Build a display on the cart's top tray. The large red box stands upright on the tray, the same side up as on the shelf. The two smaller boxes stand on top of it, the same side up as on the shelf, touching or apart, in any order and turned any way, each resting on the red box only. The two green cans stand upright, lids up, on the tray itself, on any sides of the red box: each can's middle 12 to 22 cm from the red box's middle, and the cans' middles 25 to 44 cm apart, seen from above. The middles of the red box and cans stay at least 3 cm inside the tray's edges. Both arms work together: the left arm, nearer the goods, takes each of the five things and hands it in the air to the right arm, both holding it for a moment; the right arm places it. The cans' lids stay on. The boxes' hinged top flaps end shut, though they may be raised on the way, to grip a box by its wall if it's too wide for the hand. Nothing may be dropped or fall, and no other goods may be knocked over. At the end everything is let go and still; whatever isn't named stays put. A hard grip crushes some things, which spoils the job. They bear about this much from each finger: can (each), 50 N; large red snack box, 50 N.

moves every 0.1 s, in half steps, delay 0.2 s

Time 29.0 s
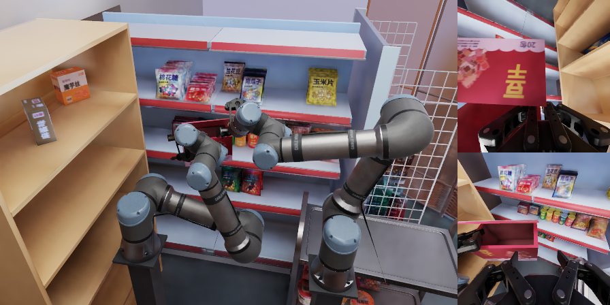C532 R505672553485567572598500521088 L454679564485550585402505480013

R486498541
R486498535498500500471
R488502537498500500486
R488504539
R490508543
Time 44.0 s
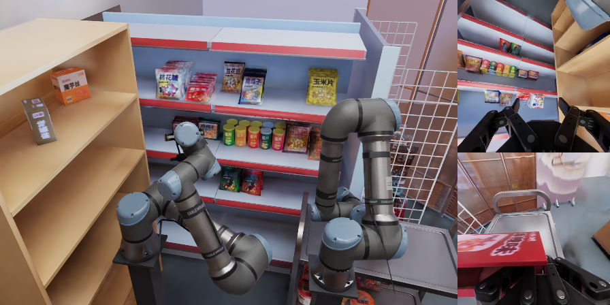C532 R675780510572567482472504404013 L458667545485550586402505480088

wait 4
R500502502
R500504502
R500506500
R500506502
R500508502
R500508502
R502508502
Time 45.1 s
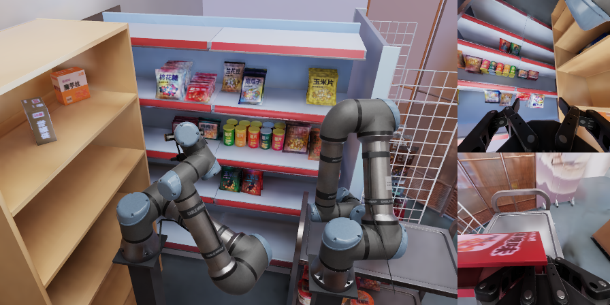C532 R675781509572567482472504404013 L458667545485550586402505480088

R502508500
R502508500
R502508500
R500508500
R500508500
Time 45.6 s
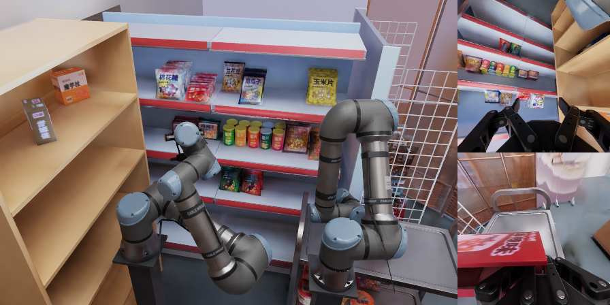C532 R675783509572567482472504404013 L458667545485550586402505480088

R500508500
R500508502
R500508502
R500508502
R500508502
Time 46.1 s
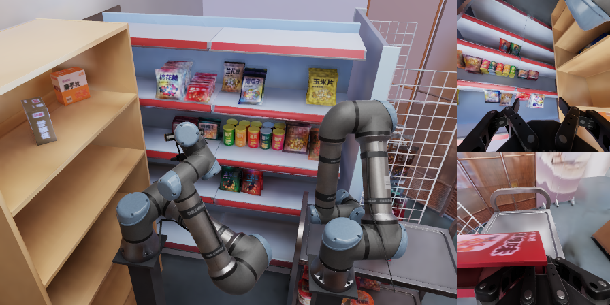C532 R675784509572567482472504404013 L458667545485550586402505480088

R500508502
R502508500
R502506500
R502506500
R502506500
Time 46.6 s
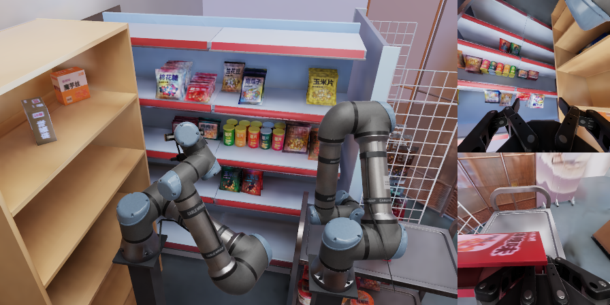C532 R675785509572567482472504404013 L458667545485550586402505480088

R500508500
R500508500
R500508502
R500508502
R500508502
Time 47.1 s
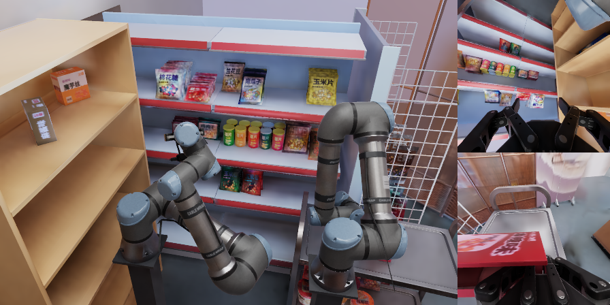C532 R675786509572567482472504404013 L458667545485550586402505480088

R500506502
R500506500
R502508500
R502508500
R502508502
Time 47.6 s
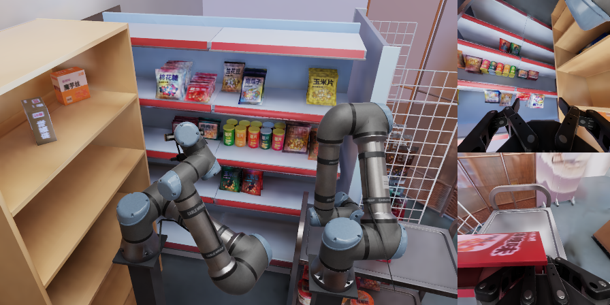C532 R675787509572567482472504404013 L458667545485550586402505480088

R502508502
R500508500
R500500500
hold
R500498500
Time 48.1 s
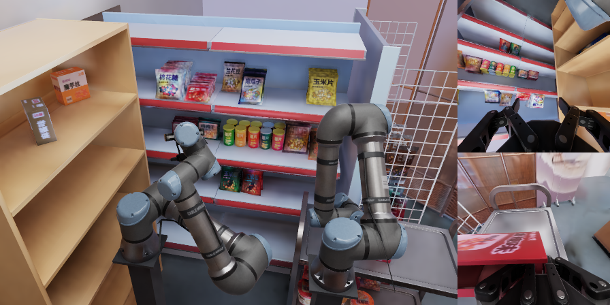C532 R675788509572567482473504404014 L458667545485550586402505480088

hold
R500498500500500500532
R500498500500500500532
R500500500500500500532
R500500500500500500532
R500500498500500500524
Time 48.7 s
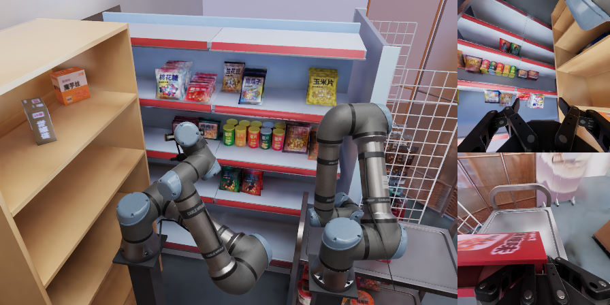C532 R675788510572567482473504404021 L458667545485550586402505480088

R500500498500500500510
hold
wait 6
R468468508
R435436517
R405410525
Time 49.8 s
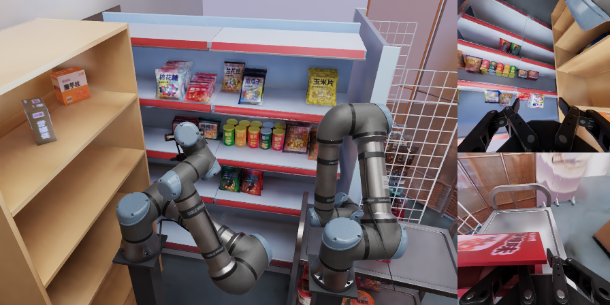C532 R675787509572567482473504404046 L458667545485550586402505480088

R387392528
R409412521
R436438511
R462464504
R482482501
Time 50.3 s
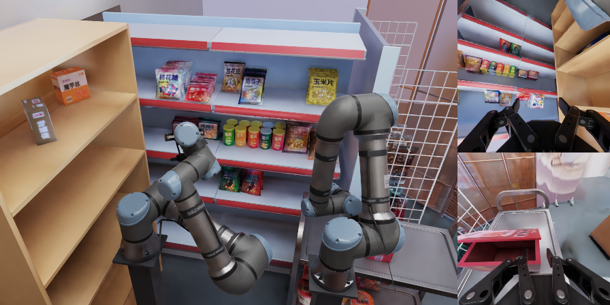C532 R662775513572567482473504404046 L458667545485550586402505480088

R490492501
R496496500
hold
hold
hold
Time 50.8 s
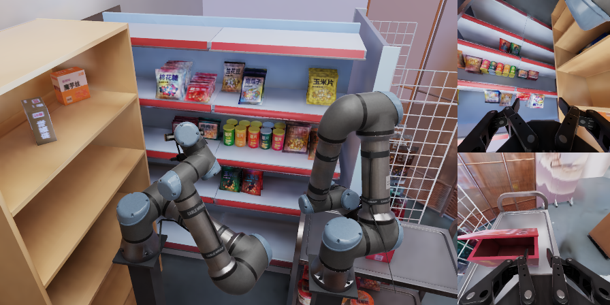C532 R659772513572567482473504404046 L458667545485550586402505480088

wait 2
R512468505500500506500
R524434509499500514500
R533400512499498522500
R541378516499498528500
R544400508499498522500
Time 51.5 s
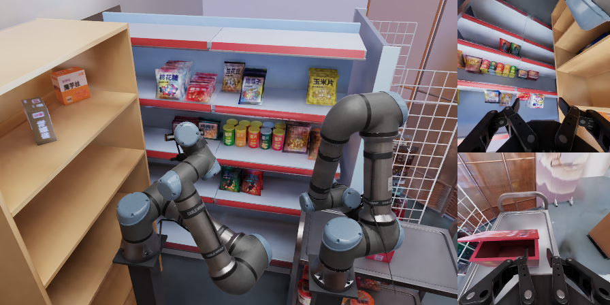C532 R661768514570569482472503404046 L458667545485550586402505480088

R546428502501498516500
R548456494500500508500
R546476492
R542498492
R536514492
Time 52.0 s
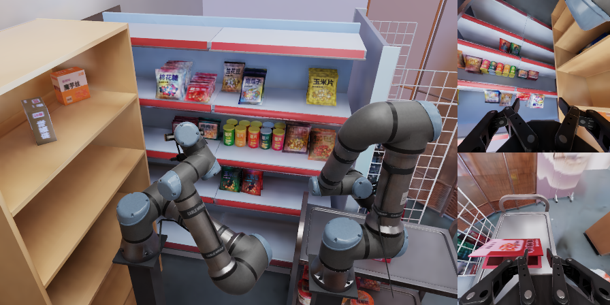C532 R668756514563576482473500404046 L458667545485550586402505480088

R532528492
R526534493
R514538495
R500538500498500498500
R490540503
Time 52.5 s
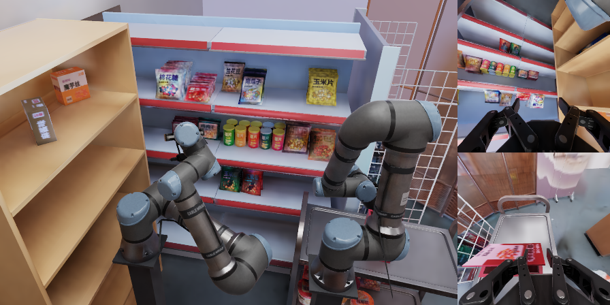C532 R672759513563576482473500404046 L458667545485550586402505480088

R482540505498500494500
R478542507498500494500
R476540507500500494500
R478542505500500494500
R480542505500500494500
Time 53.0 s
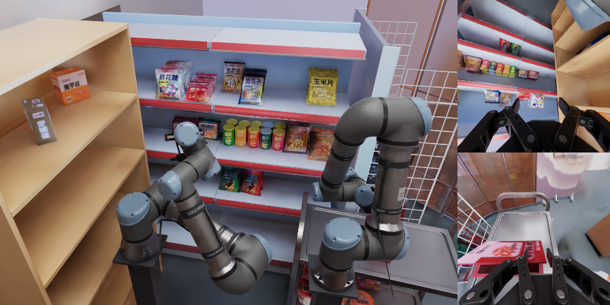C532 R671765514564574482473500404046 L458667545485550586402505480088

R480544505498500494500
R482544505498500492500
R482546505498500492500
R488534505498500494500
R490530505
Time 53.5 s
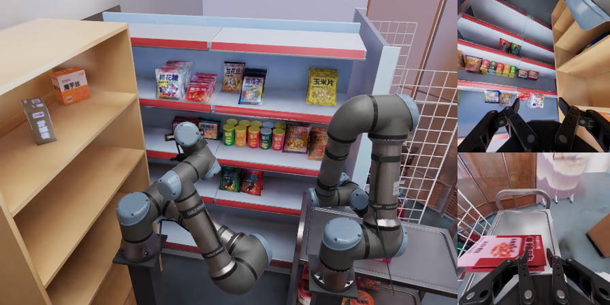C532 R668772515567572481473500404046 L458667545485550586402505480088

R494526504
R496518502
R498512502
R498486502
R498464502
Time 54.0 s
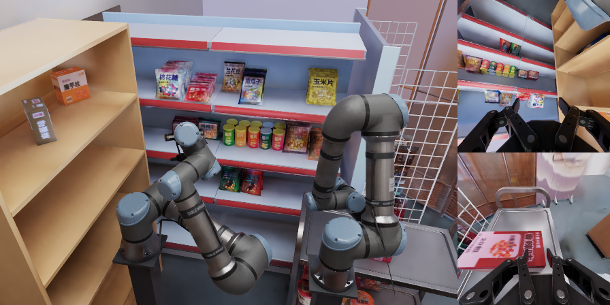C532 R666776515568571480473500404046 L458667545485550586402505480088

R484424505500498498540
R470390510500500498540
R472404507500500498540
R478428507500500500540
R486456503500500500529
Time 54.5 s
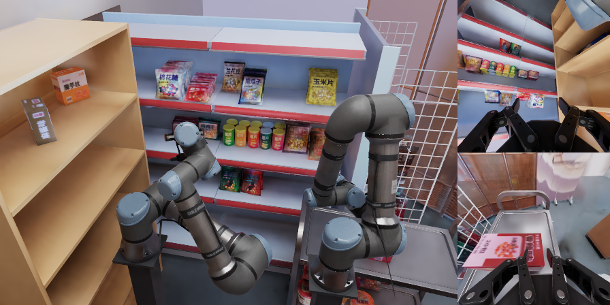C532 R665767516568570480473500404058 L458667545485550586402505480088

R492478502500500500515
R496490502
R498496502
hold
hold
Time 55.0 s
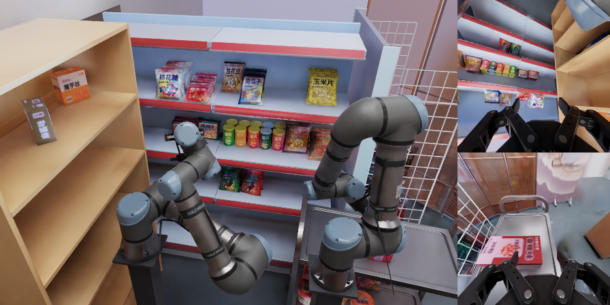C532 R663761516568570480473500404087 L458667545485550586402505480088

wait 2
L496502502498498498500
L484504505496490492500
L463506512489478483500
L439510517484462471500
L413514520478446459500
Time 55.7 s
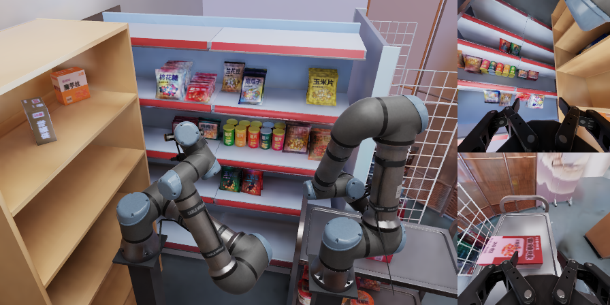C532 R663761516568570481473500404087 L457667545484551585403506478088

L393518519473432445500
L375520514471418433500
L364518507470406421500
L360514497469396411500
L359508487471386403500
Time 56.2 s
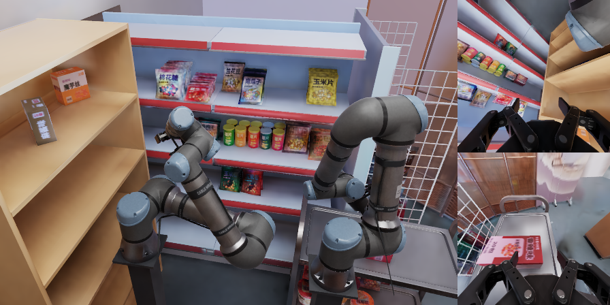C532 R663761516568570480473500404087 L442670548474567570419525447088

L367500477477380395500
L374486468480376391500
L386472464488374386500
L398456463494376384500
L408438463502378386500
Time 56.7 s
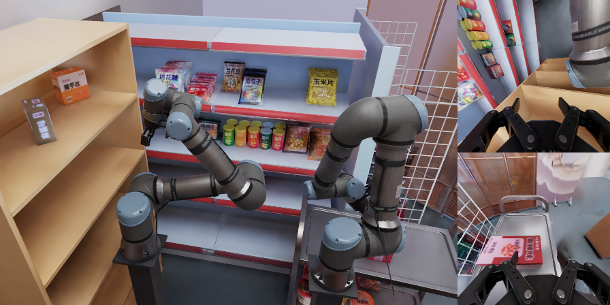C532 R663761516568570480473500404087 L421670546481588544484542411088

L416420466510382387500
L420406468517388393500
L424394470523396399500
L428388470525406407500
L432388469528416416500
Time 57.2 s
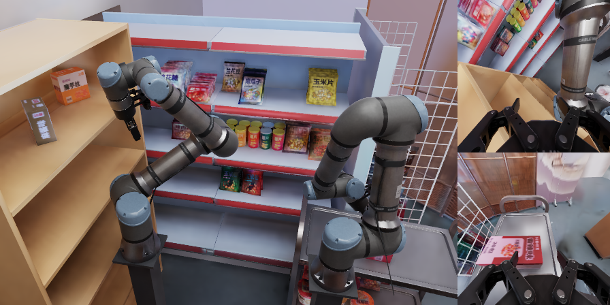C532 R663761516568570480473500404087 L408660541507590543560531426088

L438392469528426428500
L446400471527438441500
L457416474524452453500
L469436480518466467500
L479458487513478479500
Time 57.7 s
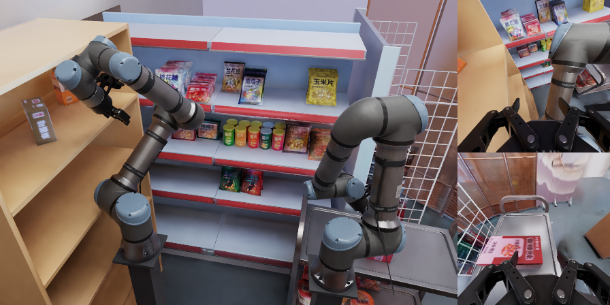C532 R663761516568570480473500404087 L398645536520577561591508460088

L490476493507488488500
L494488496504494494500
L498494498
hold
hold
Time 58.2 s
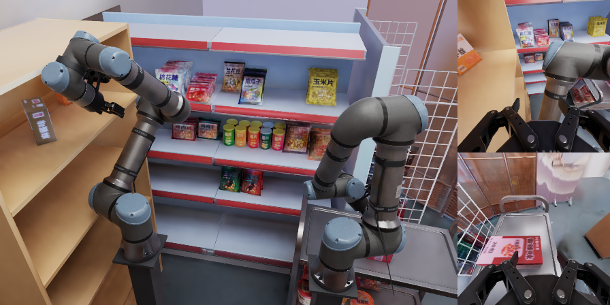C532 R663761516568570480473500404087 L396640534521572566595501468088

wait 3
L471502489508492502500
L404508459524472503500
L323516411544446506500
L260528356561422511500
L295526370551432509500
L300534348553426511500
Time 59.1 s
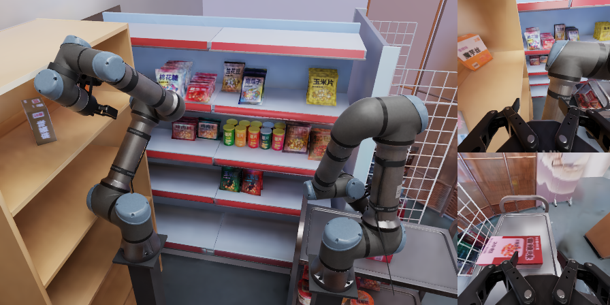C532 R663761516568570480473500404087 L383640529510563577598505482088

L345534364543438510500
L391526397530454506500
L432518429518470505500
L464512460510484503500
L483506481504492502500
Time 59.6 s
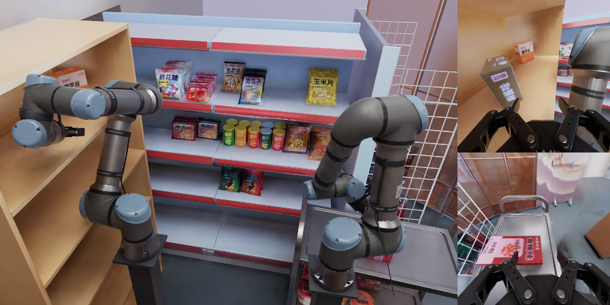C532 R663761516568570480473500404087 L357644509481544588598510517088

L492504490
L496502496
hold
hold
hold
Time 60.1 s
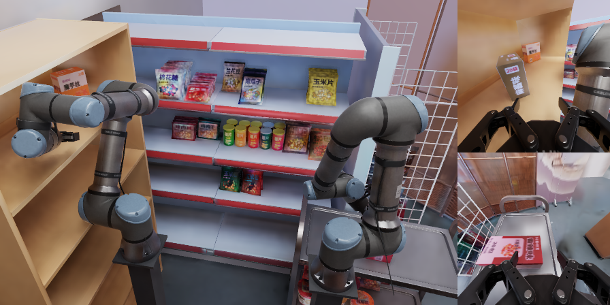C532 R663761516568570480473500404087 L355645507477542588597510520088

hold
L483480517510490501500
L438434541530462500500
L397390557550436499500
L385380554556428497500
L408404539546442498500
L439436521530462498500
L466464510516478499500
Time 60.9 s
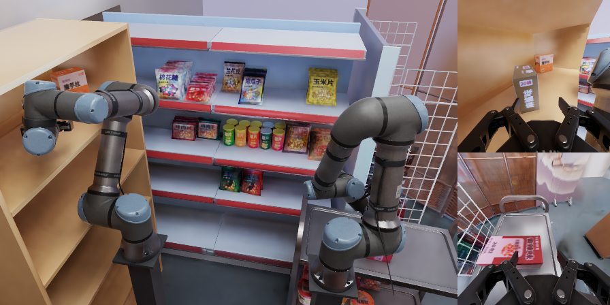C532 R663761516568570480473500404087 L344634513456525586589504544088

L484482505508490500500
L492490502504496500500
L496494502
hold
hold
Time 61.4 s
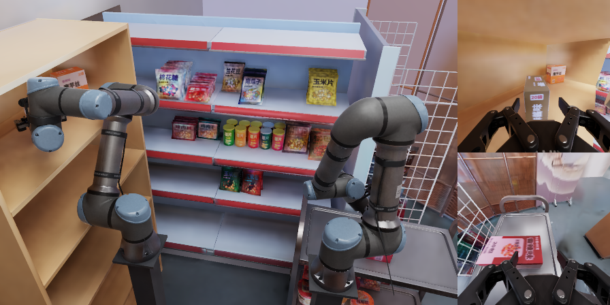C532 R663761516568570480473500404087 L340629514448519583585500553088

hold
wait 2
L494510506500498500500
L489516513498494500500
L481522521498492500500
L477526525500490500500
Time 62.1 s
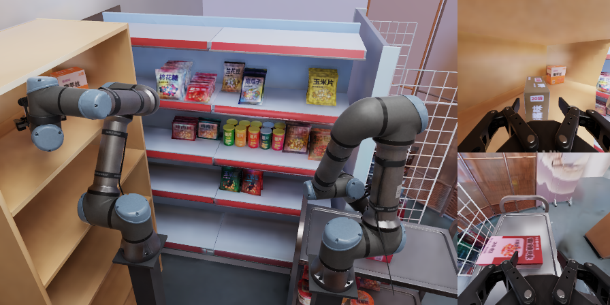C532 R663761516568570480473500404087 L339629515448519583585500553088

L477524525500492500500
L479524525500494500500
L481524523
L483524521
L485524521
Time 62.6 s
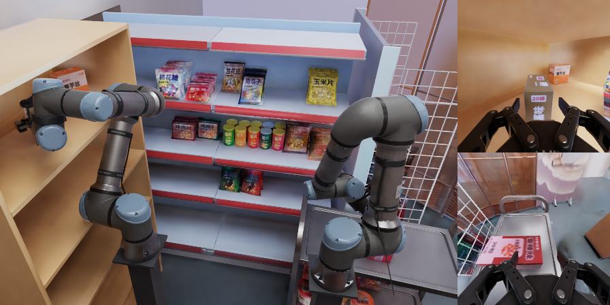C532 R663761516568570480473500404087 L336633518445519581583500556088

L487522519
L487520517
L489518517500498500500
L491514512
L493514510
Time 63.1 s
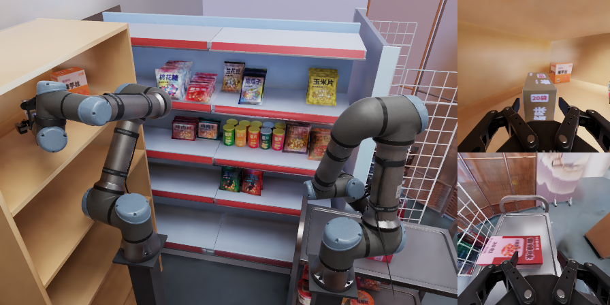C532 R663761516568570480473500404087 L334636521445520581583500556088

L493512510
L492512508
L494512508
L494512508
L494512508
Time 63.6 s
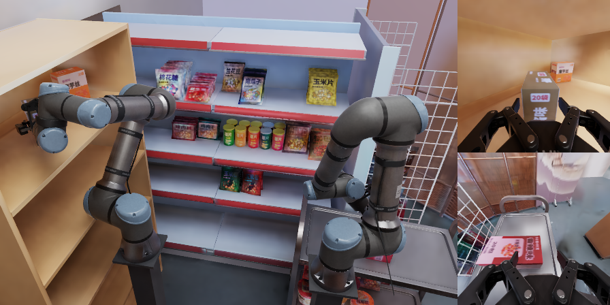C532 R663761516568570480473500404087 L333638523444520581582500557088

L494510508
L494510506
L496508506
L496508506
L496508504
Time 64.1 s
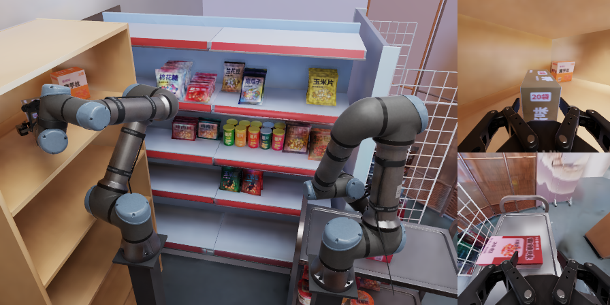C532 R663761516568570480473500404087 L332639524444520581582500557088

L496508504
L496508504
L496506504
L496506506
L496506506
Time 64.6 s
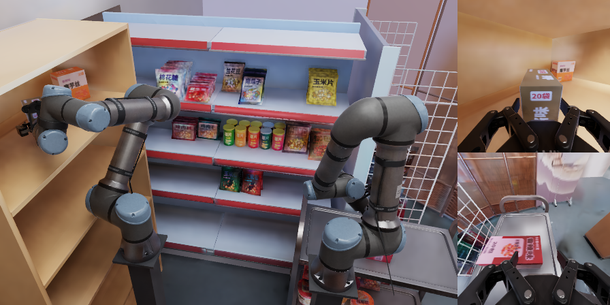C532 R663761516568570480473500404087 L332640524444520581582500557088

L496508506
L496508504
L498506504
L498504502
hold
